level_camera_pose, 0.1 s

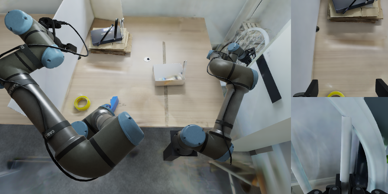R 941 1012 858, 83 54 -11, -17 5 -98, 13. L -406 591 575, 0 89 46, 100 1 -2, 87. Camera 1006, 1 88 47, 100 -1 0
R735753465583554489483505402013 L399648394500589546600501498087

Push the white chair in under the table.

R734754467583555490484506401000
